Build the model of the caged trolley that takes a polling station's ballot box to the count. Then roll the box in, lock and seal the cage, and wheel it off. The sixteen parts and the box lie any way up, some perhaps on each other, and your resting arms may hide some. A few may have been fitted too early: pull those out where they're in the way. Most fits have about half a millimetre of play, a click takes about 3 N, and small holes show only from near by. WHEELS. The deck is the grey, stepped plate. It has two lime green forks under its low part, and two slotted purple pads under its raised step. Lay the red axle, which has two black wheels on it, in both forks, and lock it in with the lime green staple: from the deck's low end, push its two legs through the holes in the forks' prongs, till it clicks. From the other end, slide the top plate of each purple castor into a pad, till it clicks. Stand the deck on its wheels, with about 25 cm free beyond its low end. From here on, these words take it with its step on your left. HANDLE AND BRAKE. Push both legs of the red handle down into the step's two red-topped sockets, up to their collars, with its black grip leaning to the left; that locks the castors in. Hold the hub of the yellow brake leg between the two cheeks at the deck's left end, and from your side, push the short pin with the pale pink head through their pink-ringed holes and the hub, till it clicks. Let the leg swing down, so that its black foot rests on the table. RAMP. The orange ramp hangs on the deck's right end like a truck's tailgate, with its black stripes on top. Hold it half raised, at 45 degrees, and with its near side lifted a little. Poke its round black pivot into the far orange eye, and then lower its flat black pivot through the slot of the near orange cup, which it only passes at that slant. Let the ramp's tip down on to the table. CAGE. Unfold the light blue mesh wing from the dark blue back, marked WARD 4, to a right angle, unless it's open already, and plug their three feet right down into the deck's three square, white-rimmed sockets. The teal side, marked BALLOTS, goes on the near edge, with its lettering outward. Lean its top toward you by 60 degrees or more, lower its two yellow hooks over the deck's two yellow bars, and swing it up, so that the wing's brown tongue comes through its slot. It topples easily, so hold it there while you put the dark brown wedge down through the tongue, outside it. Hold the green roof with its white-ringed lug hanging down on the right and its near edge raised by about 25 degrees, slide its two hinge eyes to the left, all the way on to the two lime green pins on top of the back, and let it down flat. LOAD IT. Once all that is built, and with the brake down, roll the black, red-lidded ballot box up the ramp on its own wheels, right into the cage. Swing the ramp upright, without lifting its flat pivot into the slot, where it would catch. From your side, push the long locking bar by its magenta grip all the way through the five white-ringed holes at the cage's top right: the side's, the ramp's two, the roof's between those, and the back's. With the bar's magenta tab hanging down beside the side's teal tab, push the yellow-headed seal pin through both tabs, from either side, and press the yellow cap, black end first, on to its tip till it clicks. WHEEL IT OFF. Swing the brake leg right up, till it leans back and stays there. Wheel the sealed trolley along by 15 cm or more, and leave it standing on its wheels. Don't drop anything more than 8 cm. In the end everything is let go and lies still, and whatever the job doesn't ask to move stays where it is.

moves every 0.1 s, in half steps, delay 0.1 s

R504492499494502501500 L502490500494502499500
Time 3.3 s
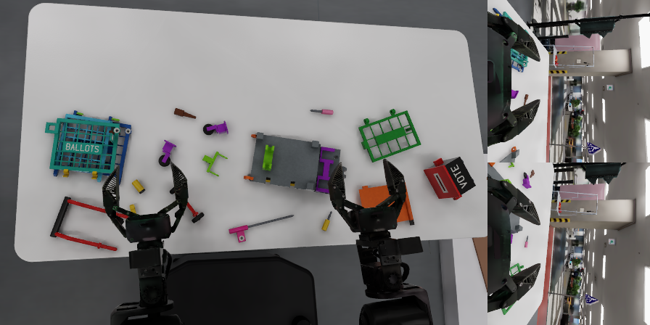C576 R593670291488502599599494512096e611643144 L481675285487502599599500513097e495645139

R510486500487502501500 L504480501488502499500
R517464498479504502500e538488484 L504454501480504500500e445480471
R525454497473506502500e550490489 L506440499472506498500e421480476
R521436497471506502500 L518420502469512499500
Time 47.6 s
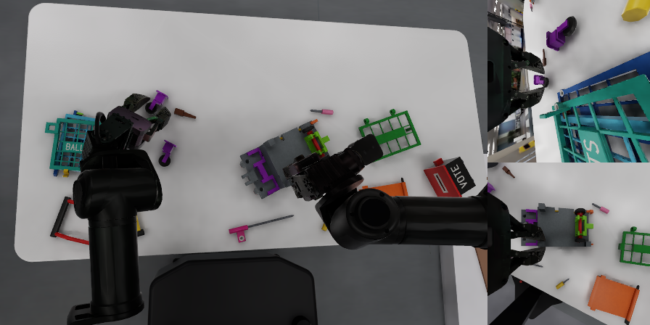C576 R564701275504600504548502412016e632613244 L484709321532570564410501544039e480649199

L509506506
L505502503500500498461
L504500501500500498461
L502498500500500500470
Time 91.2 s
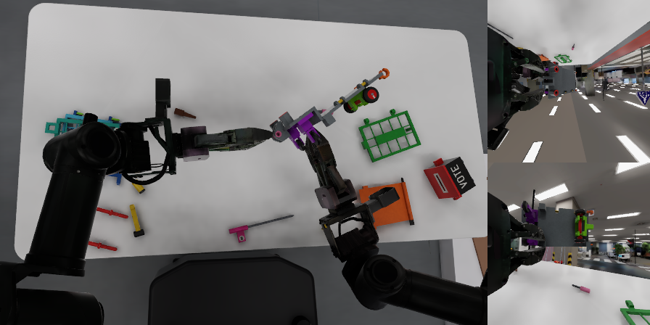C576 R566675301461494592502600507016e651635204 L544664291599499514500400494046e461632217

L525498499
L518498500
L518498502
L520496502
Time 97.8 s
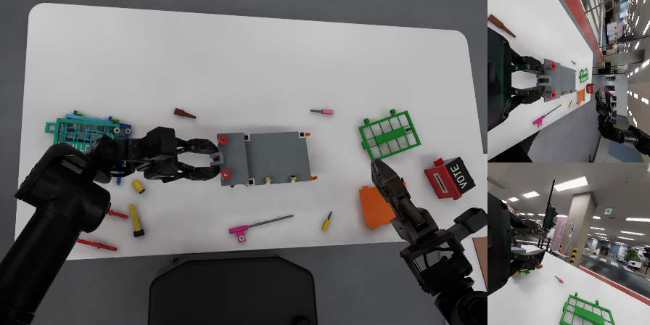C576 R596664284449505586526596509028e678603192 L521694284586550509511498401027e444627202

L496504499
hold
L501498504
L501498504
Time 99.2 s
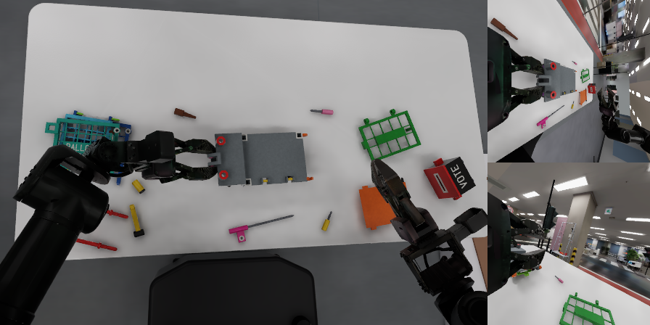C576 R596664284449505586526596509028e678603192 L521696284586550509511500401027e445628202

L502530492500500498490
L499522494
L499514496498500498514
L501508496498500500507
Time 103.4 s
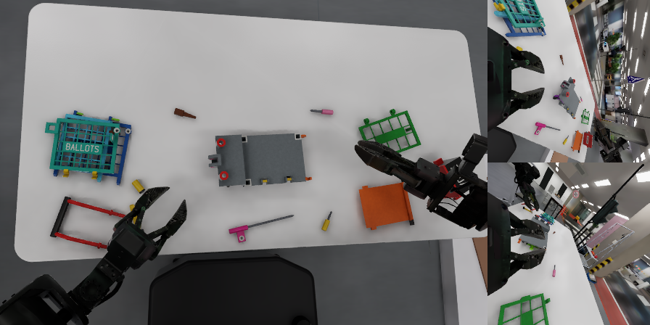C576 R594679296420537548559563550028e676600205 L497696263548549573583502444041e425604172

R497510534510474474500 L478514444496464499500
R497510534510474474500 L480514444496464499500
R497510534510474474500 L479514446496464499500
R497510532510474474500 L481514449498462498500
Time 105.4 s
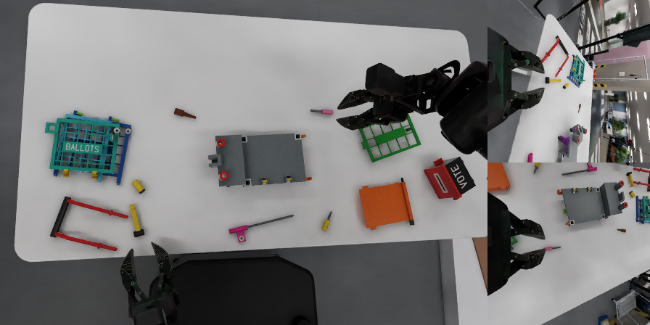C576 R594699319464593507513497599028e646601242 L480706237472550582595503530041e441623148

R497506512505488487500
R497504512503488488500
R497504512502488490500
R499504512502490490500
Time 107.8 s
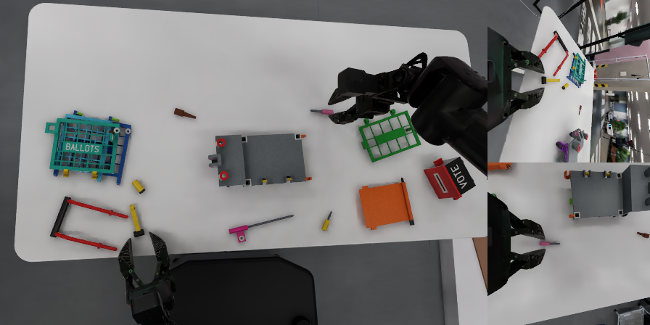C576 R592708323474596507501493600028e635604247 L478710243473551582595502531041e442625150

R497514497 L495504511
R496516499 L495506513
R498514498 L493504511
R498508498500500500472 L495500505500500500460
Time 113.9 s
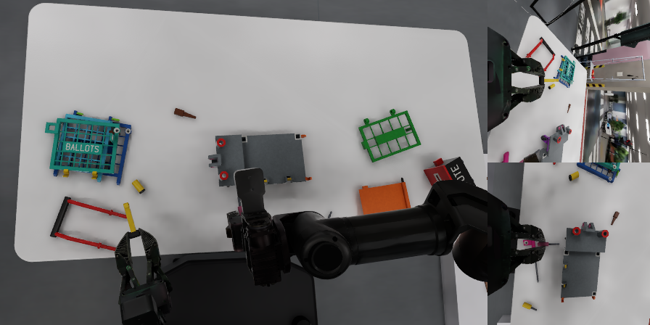C576 R534704257503596526598493516011e616619244 L477692245473551582595502531021e433615154

R495518511
R498516508e492486510
R497514503e491484512
R500510510
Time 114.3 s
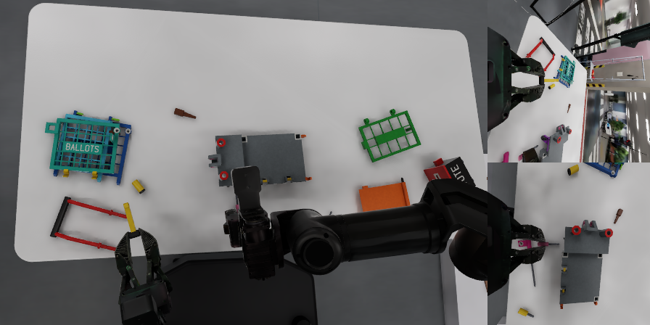C576 R534708258503597526598493516011e614619244 L477692245473551582595502531021e433615154

R498508508
R498508508
R497510505
R497506503502502502516e494490507
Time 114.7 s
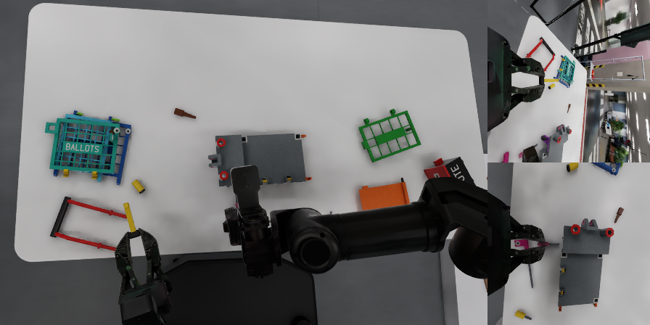C576 R534709259503596527598492516011e613618245 L477692245473551582595502531021e433615154

R500504502500502502516e496490507
R502502500500498498513
R499498504502498500506
R499498504
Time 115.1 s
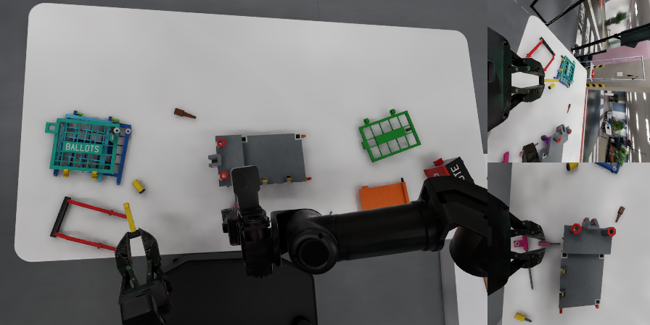C576 R534710258503596526599493516025e613617245 L477692245473551582595502531021e433615154

R499498504
R499498504
R499498504
hold
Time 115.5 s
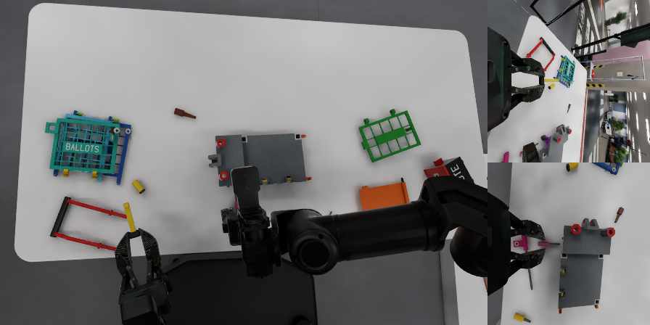C576 R534710259502596527598493516026e613617245 L477692245473551582595502531021e433615154

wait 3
R498490498
R499480496
R500462492
R498450491502496500500
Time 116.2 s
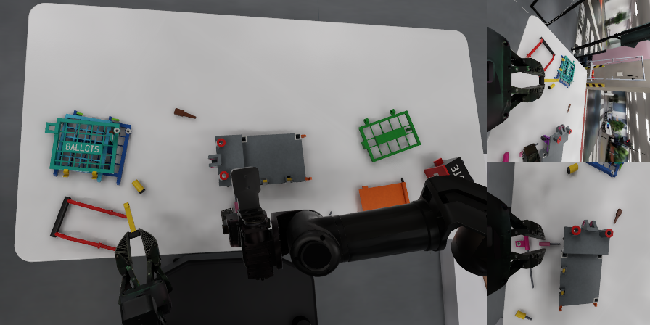C576 R534707258503596527598493516026e614615246 L477692245473551582595502531021e433615154

R500450500505486503500
R506454510507478504500e523450524
R516462522509470504500e534440524 L508498508499506504490
R519466527513464505500 L519496515497510505490
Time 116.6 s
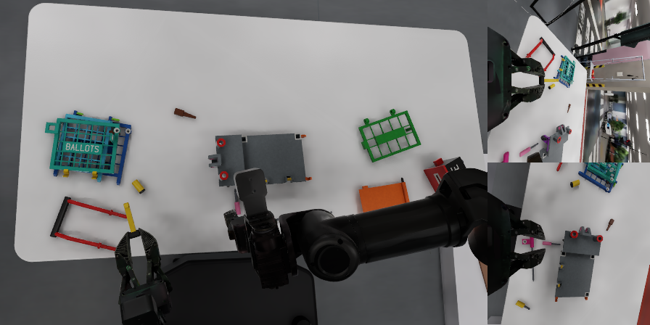C576 R534698259495595531595495530026e619608249 L477692245473551582596503529021e433614154

R524472530513464505500 L535488528496520509490
R523472528513462505500 L547484537495528511490
R524470530514464503500 L554480545495532513490
R523470526514464503500 L557478548495534515490
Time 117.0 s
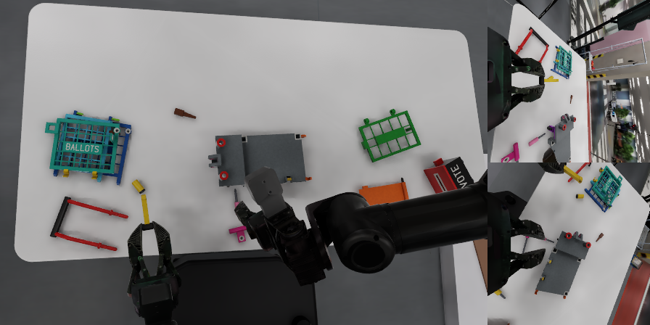C576 R538692264482591537584495554026e627599251 L486690251484553583599512511021e431614158

R515482516508478502500 L535482535498520510490
R517484516506478501500 L533480534498520508490
R516478520509468504500 L549484538495528513490
R518482520508480502500 L533482534500520508490
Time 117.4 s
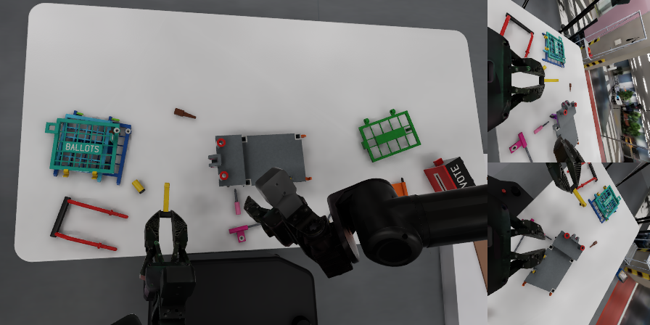C576 R540688268472588538571493570026e634592251 L495688257495556583598520492021e431615164

R517482516508480502500 L535480535498520508490
R515478518509468504500e542478485 L547486537493528513490
R518484518508480502500e534486487 L535478536500520508490
R514480520507482504500 L534478538500520508490
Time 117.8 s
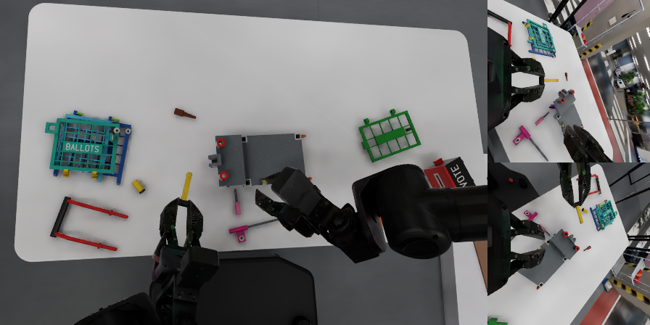C576 R544685272464585538560490579026e640587249 L503685263504558582594526477021e431618170

R512474519509470506500 L549486538495528513490
R518482518508480502500 L537478537500520508490
R517484516508480502500 L537478537500520508490
R515480516509468504500 L549484536493528513490
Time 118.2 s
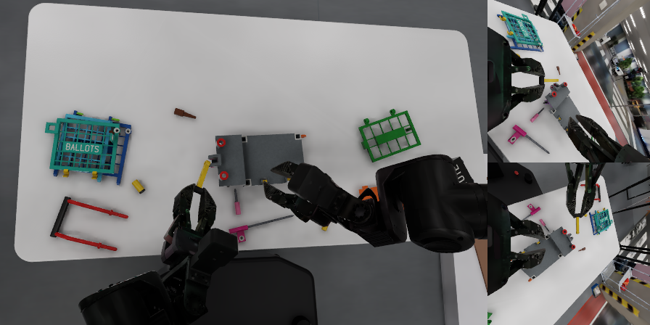C576 R545680275454582535545487589026e646582246 L510684268513562577586532461021e433621177

R518484518508480502500 L537478535498520508490
R519484516508480502500 L536474541500520508490
R515478516509470504500 L549486538495528513490e531526562
R516484518508482502500 L537480537500518508490e524520546
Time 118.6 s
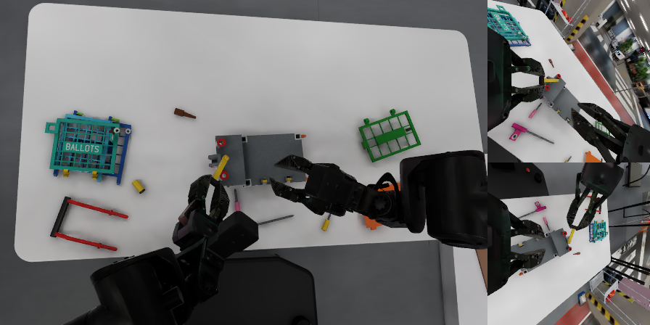C576 R548676278445578530526482595026e652579243 L520682274521567571575536444021e437625187

R516484520508480502500e527500479 L535480536500520508490
R516478520509470504500e533500472 L547486537495530513490
R516484522507484504500 L533480538500520508490
R516484520507482504500 L534480538500520508490
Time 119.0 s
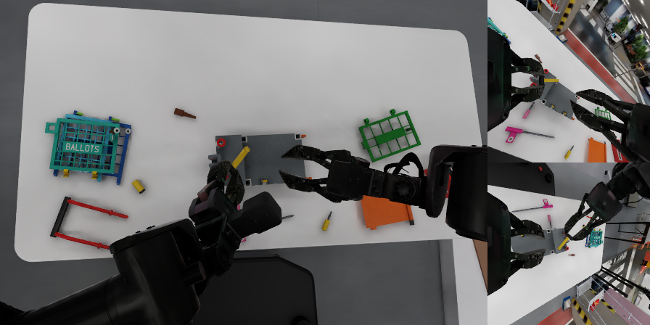C576 R550673282440575526512477596026e657578239 L527678281528569567563539433021e443627200

R516480520509470504500 L547488537493528515490
R520486523507482504500 L535482535498518510490
R518486522507480504500 L533480536500518508490
R518480520509470504500 L540490531495526513490
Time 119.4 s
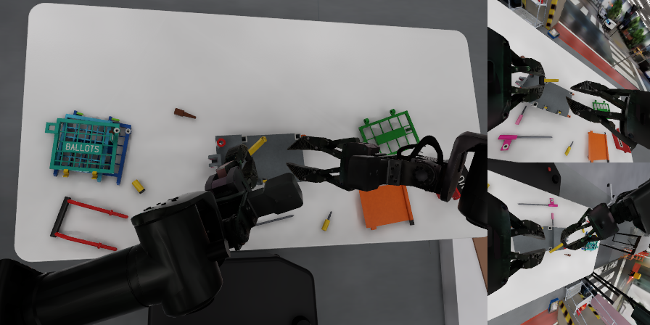C576 R552669284433572517494472596026e660577236 L535678285533574558549539422021e447624213

R527476535513468505500 L537482537499522512490
R525474534513466505500 L524484530500516508490e513456554
R521482533511470505500 L511494515499508504490e501466531
R512492529509472504500 L500494510
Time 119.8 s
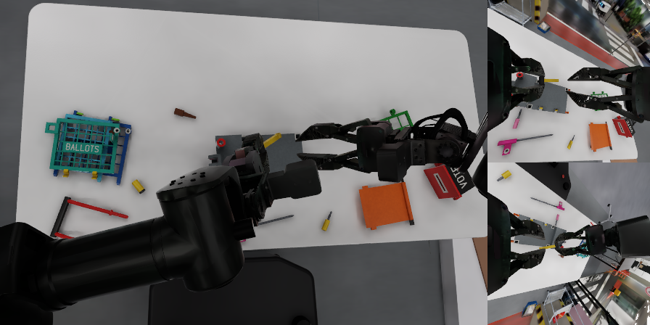C576 R556664289428569507474464590026e661577236 L541675290536577553538540417021e450618222

R490508518507480504500 L497500503
R479520514504490501500e477528520 L495500503
R475522503502494500500e480526516 L497500503
R481516504 L497500503
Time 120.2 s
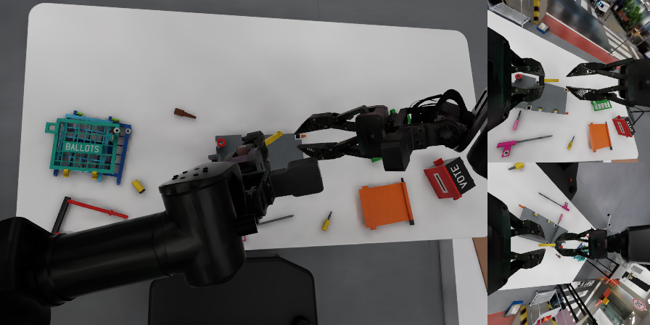C576 R554665292426568501464459584026e657581239 L541675291535577553537541417021e450616223

R485512503 Le496486507
R485512501 Le496484509
R486512499 L495498503
R487512501
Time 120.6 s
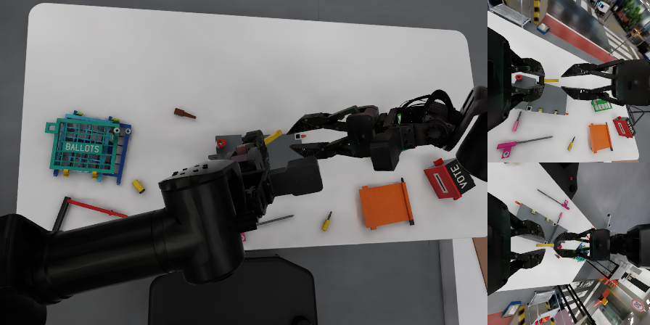C576 R551668292426567501463459583026e655583241 L541675291535577554537541417021e449615224

R487512501
R489510502
R494506501
R496502501
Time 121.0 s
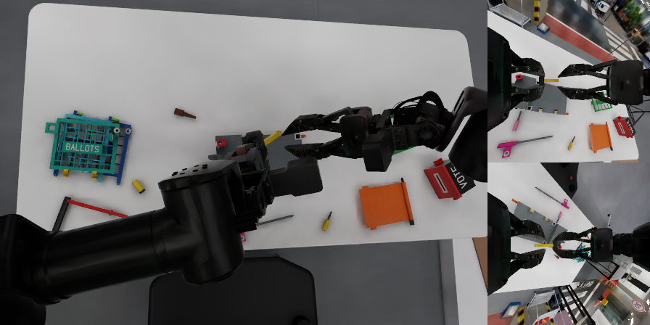C576 R550670292426567501463459583026e653584242 L541675291535577553537541417021e449614224

hold
hold
hold
hold
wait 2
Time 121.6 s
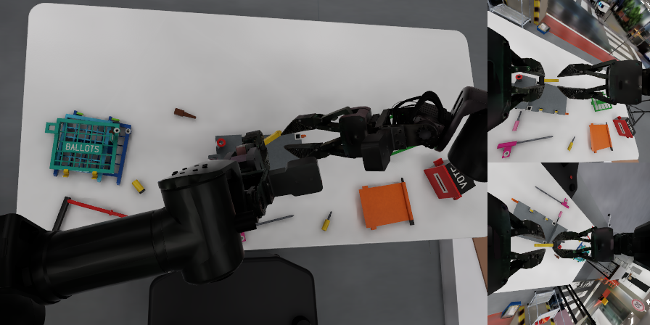C576 R550670292426567501464459583026e653584242 L541675291535577553537541417021e449614224

hold
R494504501500498502500
R489506502499496504500
R483514504
R481518504499498504500
R483512502
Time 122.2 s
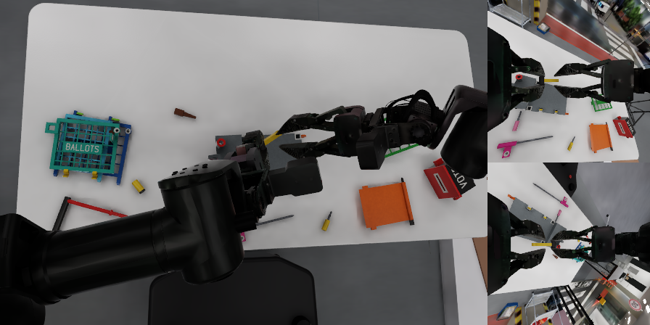C576 R546672293424565499463458583026e650586243 L541675291535577553537541417021e449614224

R489512504
R487510503
R487512501
R491512502
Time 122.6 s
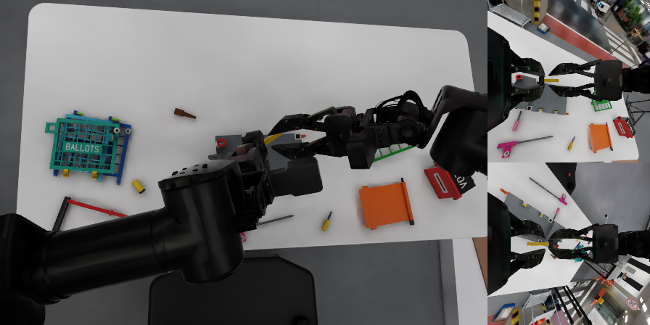C576 R543674293424565499463458583026e648588245 L541675291535577553537541417021e449614224

R494508501
R494508501
R491508502
R493506503
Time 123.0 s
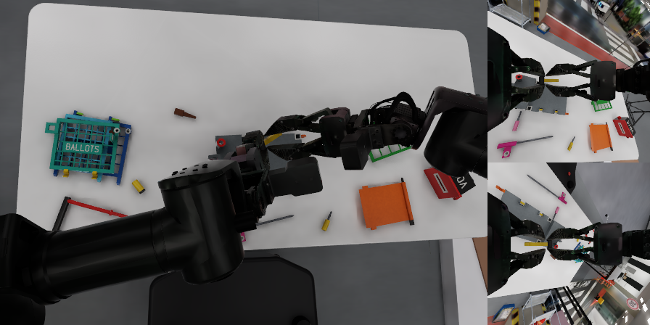C576 R541676293424565499463458583026e647589245 L541675291535577553537541417021e449614224

R498502502500500500474
R502502502500500500474
R502502502500500500481
R502500502500500500492
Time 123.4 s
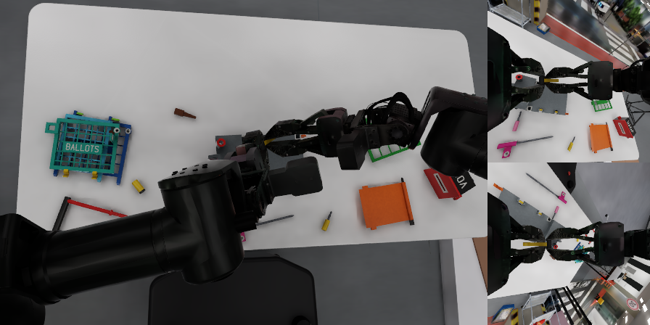C576 R541676293424565498463458583009e646590246 L540675291535577554537541417021e449614224

R502500502500500500492
R502500502500500500492
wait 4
L500502500500500500514
L500502500500500500514
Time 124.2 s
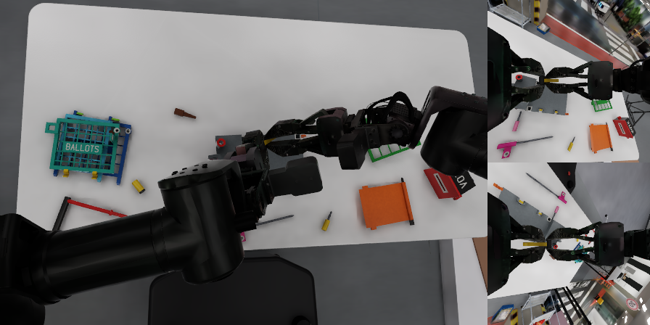C576 R541676293424565498463458583009e646590246 L540675291535577554537541417022e449614224

L500502498500500500512
L500500500500500500505
hold
hold
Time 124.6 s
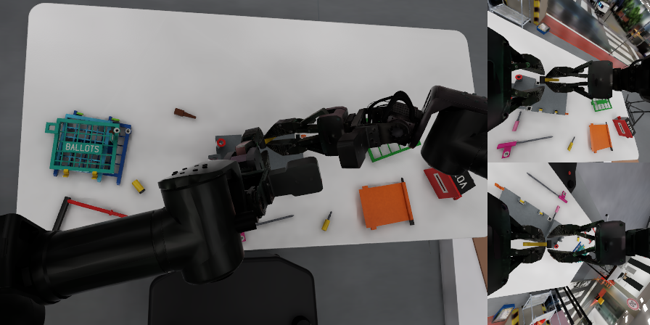C576 R541676293424565499463458583009e646590246 L541675291535577554537541417033e449614224

hold
L497494495
L492486490
L487472483
L484462478
L487464483
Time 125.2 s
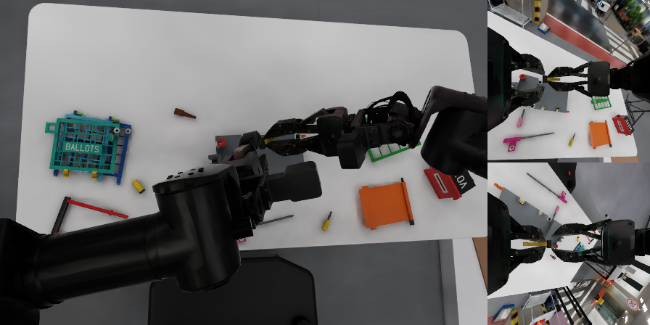C576 R541676293424565499463458583010e646590246 L538671287535577553537541416033e447613223

L490472490e485476501
L494492488500494498500e492488500
L495502493501488496500
L500522482500480492500
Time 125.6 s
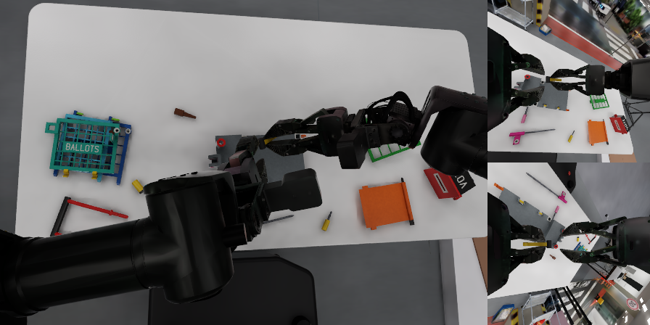C576 R541676293424565499463458583010e646590246 L537668285534577554540541418033e446612222

L500532471499472487500
L503540460497468485500
L502540462497466485500e506548456
L503544458496466483500e504542454
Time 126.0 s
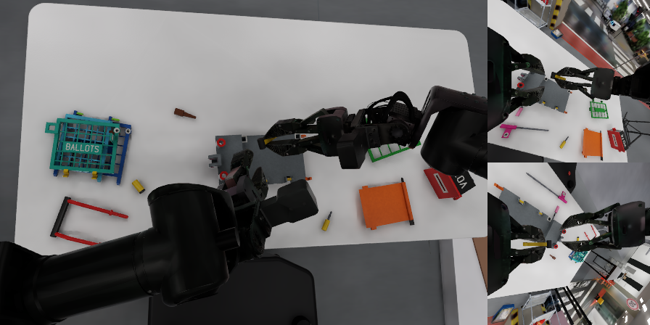C576 R541676293424565499463458583010e646590246 L537674279528573562562536430033e448623213

L499546459497464485500
L498548454495464485500
L504544454495466485500
L501544457497466485500
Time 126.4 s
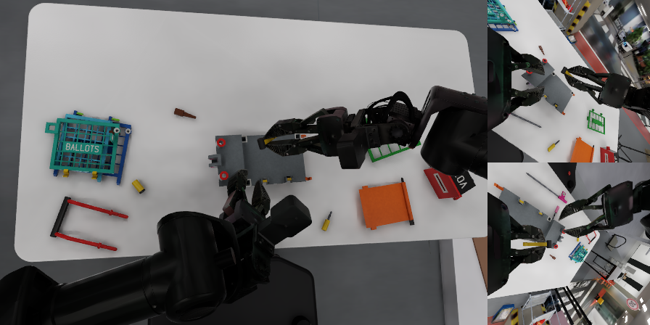C576 R541676293424565499463458583010e646590246 L536682273518571568581528449033e449632203

L506544454498466483500
L503546451495466485500
L503548451495466485500
L502546455497464485500
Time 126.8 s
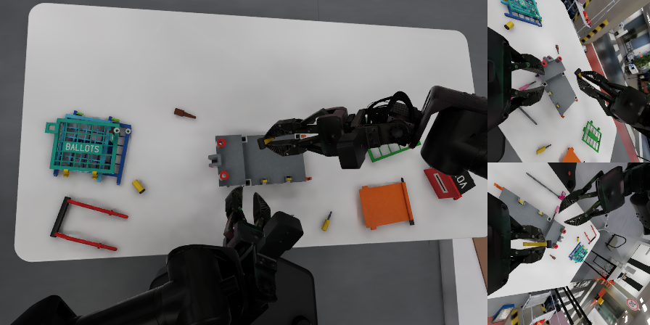C576 R541676293424565499463458583010e646590246 L535689266508569572594518472033e453639190

L503548451495464485500e538536422
L504546454495466485500e540532421
L501540459495470487500
L499530469496478491500
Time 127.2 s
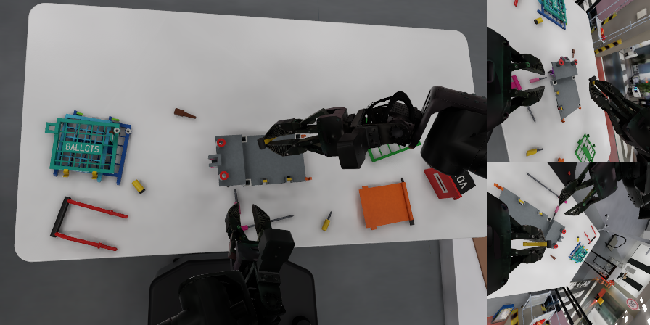C576 R541676293424565499463458583010e646590246 L536696259499570572599509492033e459645179

L499522477497482493500
L500520482499484494500e526512455
L502518482499486494500e529510453
L500518484497488493500
